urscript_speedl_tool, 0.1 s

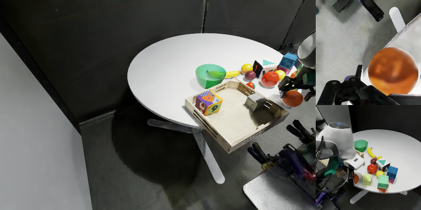R 550 515 499, 0 100 0, -96 0 29, 88. Camera 554, -6 71 70, 100 8 0

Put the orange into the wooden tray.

speedl(in_tool([0.001, -0.002, 0.031, 0.00, 0.00, 0.00]), a=5)
rq_move(0)
